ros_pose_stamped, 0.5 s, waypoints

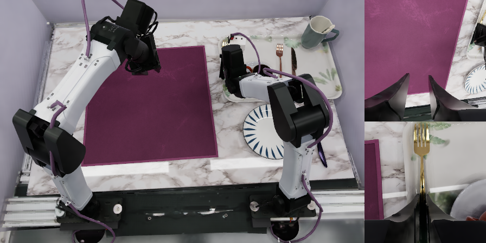R 518 -178 24, 82 -7 -56, -8 -100 1, 11. L 401 95 206, 46 -15 -88, 13 -97 23, 35. Camera -22 3 839, 36 0 -93, -2 -100 -1
right_pose: {position: {x: 0.5176, y: -0.1785, z: 0.0239}, orientation: {x: 0.883, y: -0.031, z: 0.467, w: 0.022}}
right_gripper: {position: 0.0110}
left_pose: {position: {x: 0.4011, y: 0.0951, z: 0.2060}, orientation: {x: 0.965, y: 0.088, z: 0.229, w: 0.097}}
left_gripper: {position: 0.0349}

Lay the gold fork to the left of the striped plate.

right_pose: {position: {x: 0.5173, y: -0.1793, z: 0.0738}, orientation: {x: 0.882, y: -0.033, z: 0.469, w: 0.020}}
right_gripper: {position: 0.0000}
left_pose: {position: {x: 0.4009, y: 0.0953, z: 0.2068}, orientation: {x: 0.965, y: 0.087, z: 0.226, w: 0.098}}
left_gripper: {position: 0.0353}
